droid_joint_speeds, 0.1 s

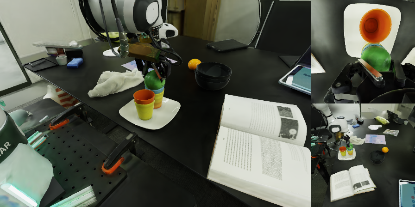R joints 4 26 3 -140 -11 172 8, 503 82 125, 14 2 -99, -16 99 0, 65. Camera 48 -314 452, 61 53 -59, 64 -76 -1

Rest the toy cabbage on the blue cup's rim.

[0.00, 0.02, -0.01, 0.00, -0.01, 0.02, 0.00, 0.72]
